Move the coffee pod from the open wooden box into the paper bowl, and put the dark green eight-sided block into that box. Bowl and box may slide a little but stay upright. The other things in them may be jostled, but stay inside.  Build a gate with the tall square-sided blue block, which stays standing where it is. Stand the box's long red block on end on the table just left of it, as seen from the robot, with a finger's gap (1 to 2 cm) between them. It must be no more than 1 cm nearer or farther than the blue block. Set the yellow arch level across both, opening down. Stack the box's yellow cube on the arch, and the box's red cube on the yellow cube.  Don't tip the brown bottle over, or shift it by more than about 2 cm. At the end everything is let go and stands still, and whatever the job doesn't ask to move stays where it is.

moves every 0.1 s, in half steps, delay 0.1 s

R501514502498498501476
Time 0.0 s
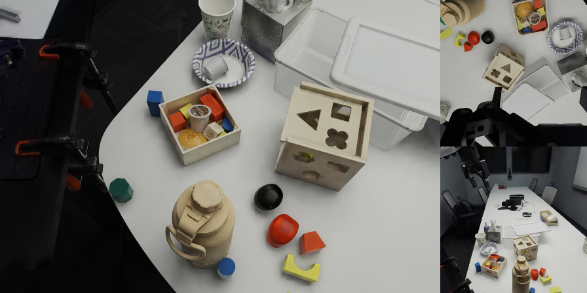C564 R485529342522597495478510597087e351463335

R501530502498496501476
R504572505494490502478
R508610509491484505489
R509656511485476507500
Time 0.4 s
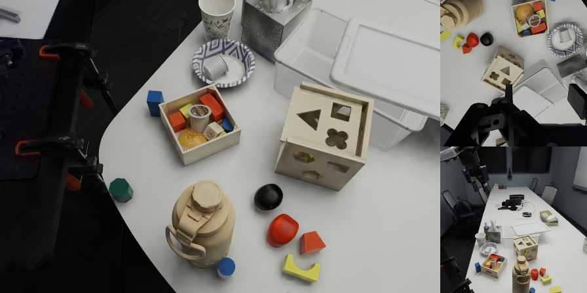C564 R485536342521598495476511596063e353462336

R510686512481470511500
R513704512479464515500
R513712512478460517500
R516714513479458518500
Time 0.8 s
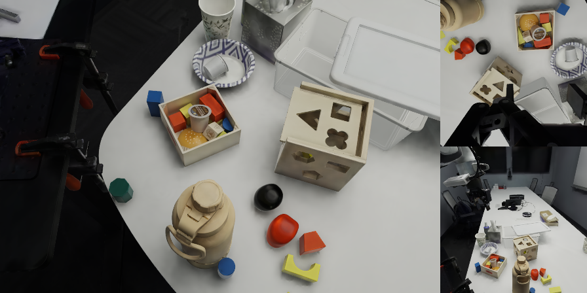C564 R485563344516598488462518591064e365458337

R517714514479456521500
R519716513480456523500
R522716513481456524500
R523720514484462524500
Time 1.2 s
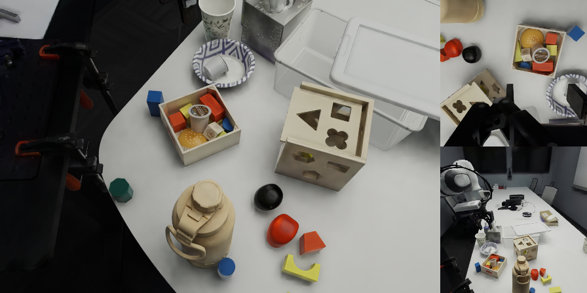C564 R485594345510597479440522577064e391457340

R528722518486466523500
R533720519489470520500
R535720520490474519500
R536698514493480517500
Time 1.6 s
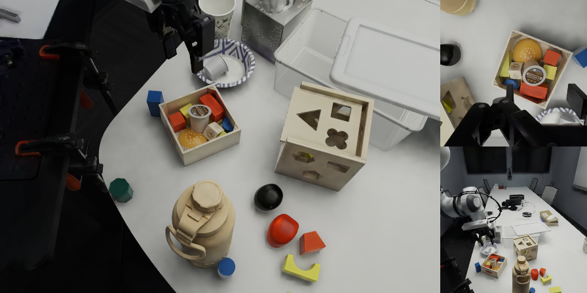C564 R485623347503596473425520563064e422465342

R535676510492484512500
R532632507495488507500
R530594504496492501500
R528552502
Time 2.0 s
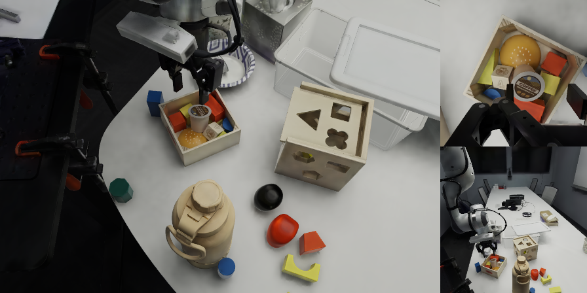C564 R486645348498596471419515557064e442479344

R527524501
R523508502
R520500501
R516500500
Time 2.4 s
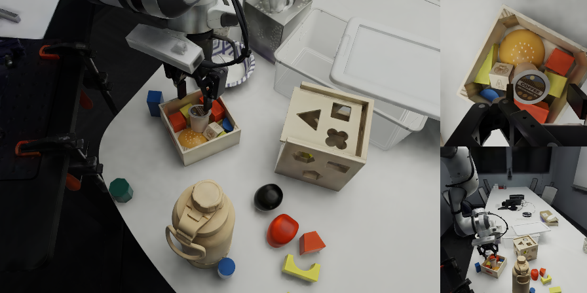C564 R487648348498595470419516556064e446483345

R514500501
R511502501
R507502502
R503504500
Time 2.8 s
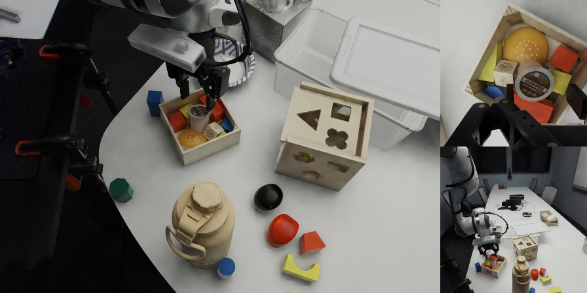C564 R489647348500595470419518556064e446483346

hold
hold
hold
hold
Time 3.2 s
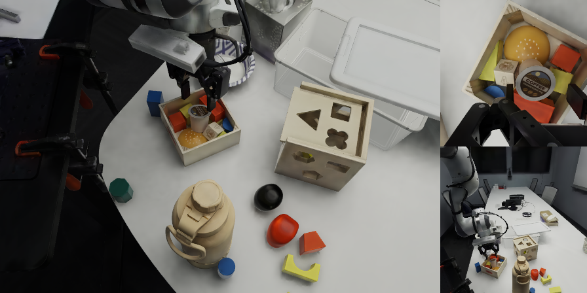C564 R489648348500595470419518556064e446483346

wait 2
R500504500
R500510497
R500518494
R501526492
R502530490
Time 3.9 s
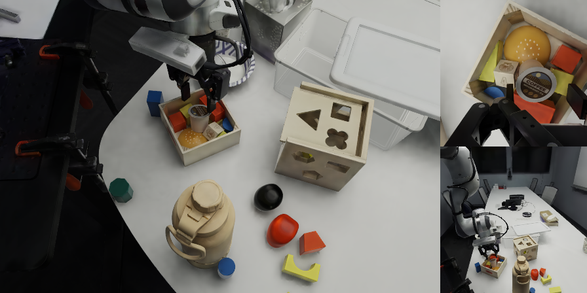C564 R489650347500595470419518556064e447485346

R503532492
R503530495
R505526496
R504518499
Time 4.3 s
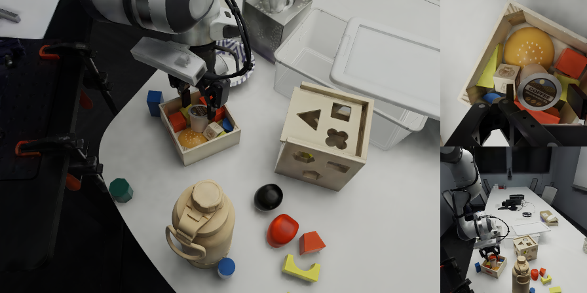C564 R489654346500595470419517556064e450487347

R503510500
R503506503
R501502502
hold
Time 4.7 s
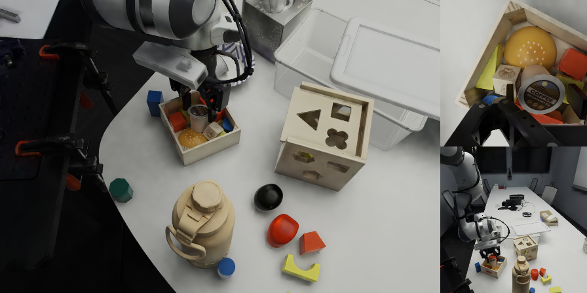C564 R489655346500595470419518556064e451489347

hold
R500500503502500499460
R500500503502500499460
R498500501500500500460
R499500498500502500460
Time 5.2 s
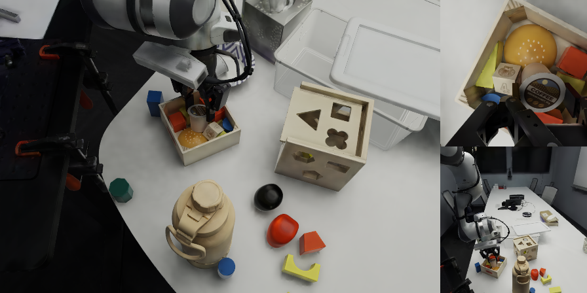C564 R490655346500596470419518556050e451489347

R499500498500502500460
R499500498500502500460
R499500498500500500460
hold
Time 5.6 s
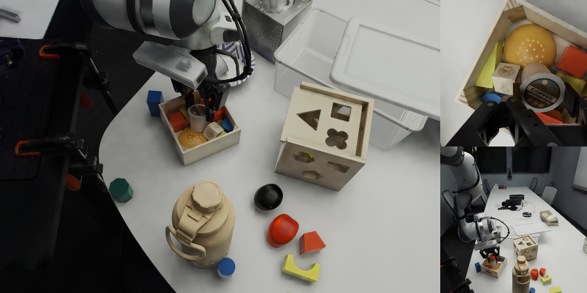C564 R490655346500596470420518557050e450488347

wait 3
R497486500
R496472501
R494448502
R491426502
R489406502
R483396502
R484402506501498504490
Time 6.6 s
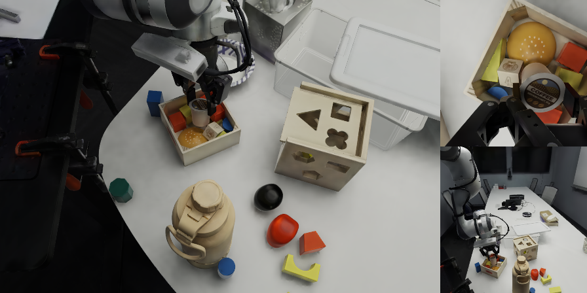C564 R491648348502596471420519557050e446484346

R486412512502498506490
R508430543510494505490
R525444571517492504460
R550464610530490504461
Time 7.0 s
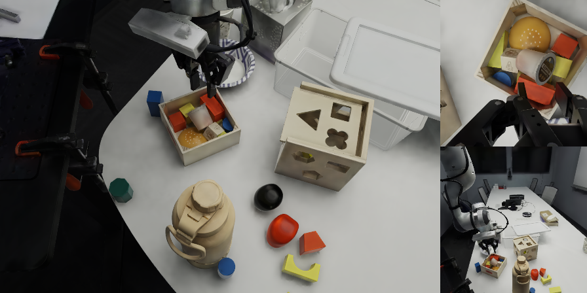C564 R493638354503597476420517558030e441477344

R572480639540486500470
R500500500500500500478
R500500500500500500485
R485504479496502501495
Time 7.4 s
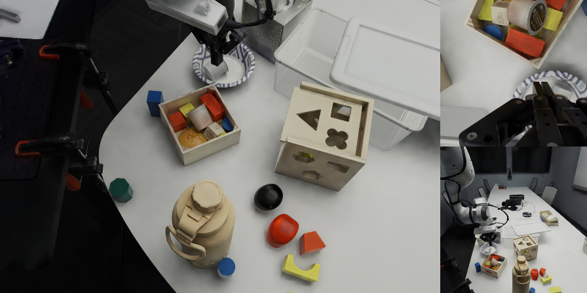C564 R498637363504599484419513557000e440477344

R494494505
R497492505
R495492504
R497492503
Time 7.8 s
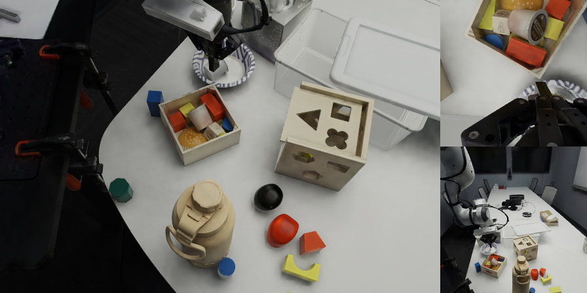C564 R497637363504599484419513557000e441477344

R497492503
R492496497500492500540
R487498491499486498540
R477506480493462495540
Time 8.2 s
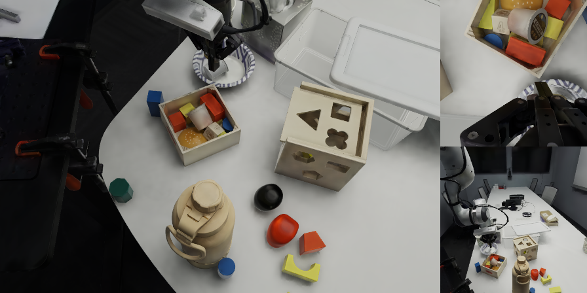C564 R497637364504599484418513556011e440477345

R470512468489440494540
R462518462482414492540
R461520465479410491535
R469518474481424493526
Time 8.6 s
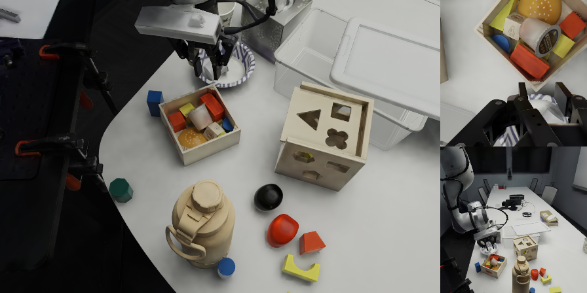C564 R493639358515597481404520522047e440477348

R471522475476420494517
R475526474474416494508
R485522479479432494500
R492526472479440494500
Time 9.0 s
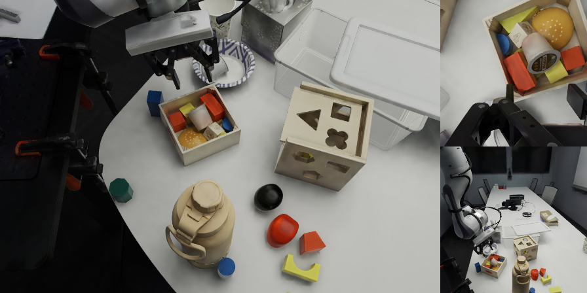C564 R486641355526594479404522481064e440478353

R496526471476444494500
R502526477479454494500
R501526486483466493500
R503518495490480495500
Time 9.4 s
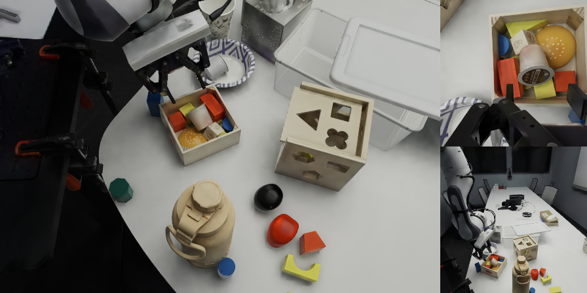C564 R484644351532592477412520457064e441480354

R506512498493488495500
R508506501496494495500
R508504501499496496500
R508504501
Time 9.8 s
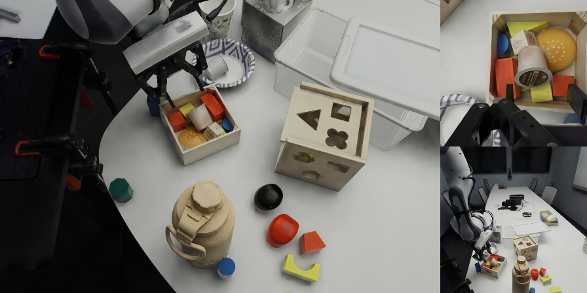C564 R484645350533591476414519453064e442480355

R508504501
R507504499
R504504499
R503504497
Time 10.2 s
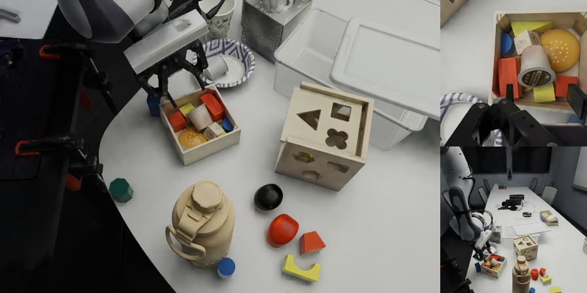C564 R485646351535591477415521452064e442481355

R503502497
hold
hold
hold
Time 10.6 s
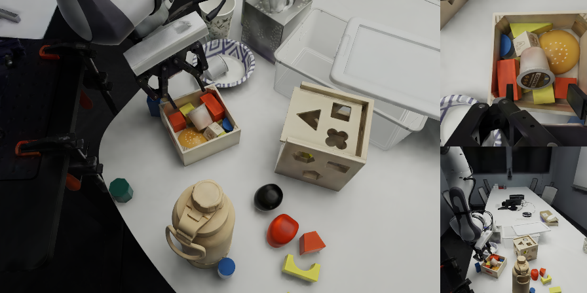C564 R485646350535591476415521452064e442481354

hold
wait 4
R500506500
R502512499
R505520496
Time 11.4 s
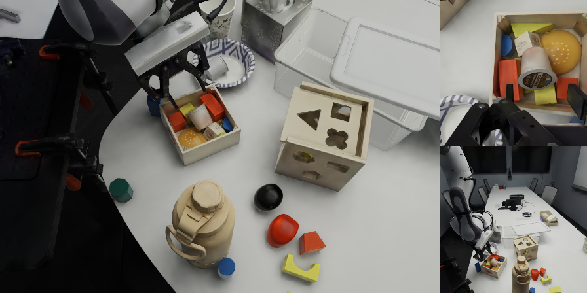C564 R485646350535591477415521452064e443481354

R508526493
R509530492
R512532490
R513532491499502498500
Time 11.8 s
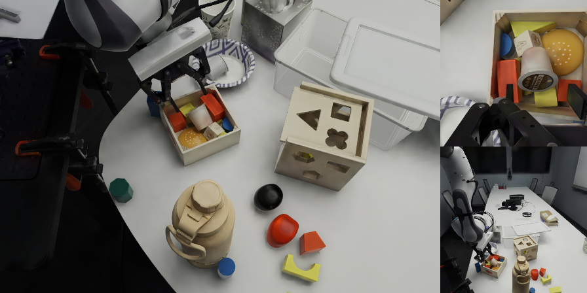C564 R486650350535591477415520451064e445484354

R513532491
R512528492
R510526494
R509518495
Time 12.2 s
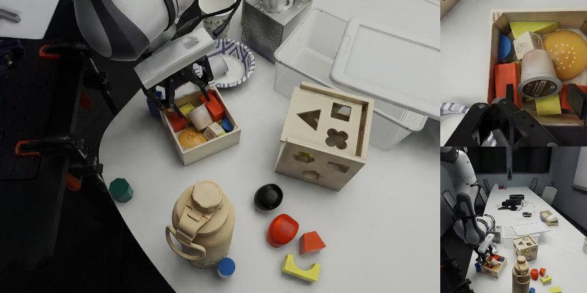C564 R487654349535591476415520451064e448487354

R507510496
R506504498
hold
hold
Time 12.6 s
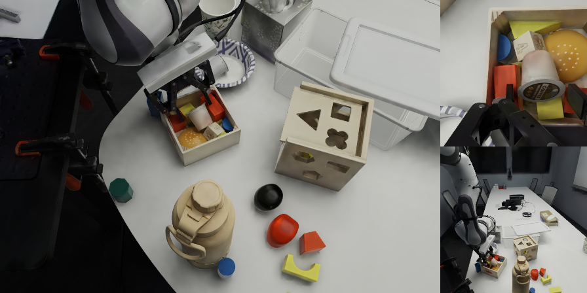C564 R488655348535591476415520452064e449489354

hold
hold
hold
hold
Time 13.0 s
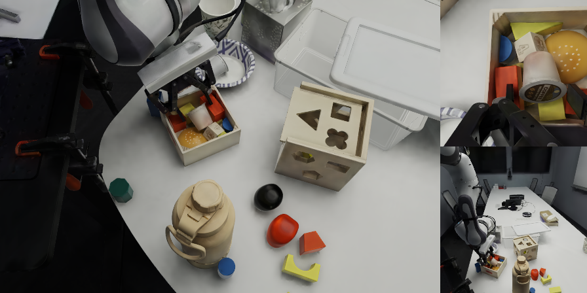C564 R488655348535590476415521452064e449489354

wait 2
R497498500498498501460
R497498500498498501460
R497498500498498501460
R497498500498498501460
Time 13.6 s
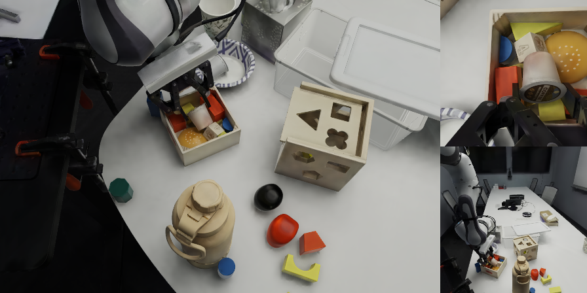C564 R488655348536590476415521452050e449489354

R497498500498498501460
R497498500498498501460
R497498500498498501460
hold
